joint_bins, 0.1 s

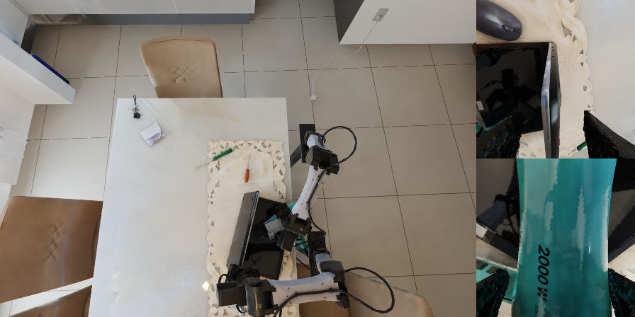R joints 68 126 105 -72 3 41, 159 110 61, 2 -7 -100, 46 -89 7, 93. L joints 5 103 109 -85 6 -70, 363 290 228, 20 -8 -98, 94 -27 21, 59. Camera 362 95 1143, 0 -24 -97, -100 0 0

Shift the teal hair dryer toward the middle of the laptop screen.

128 128 128 128 128 129 255 128 128 128 128 128 128 115
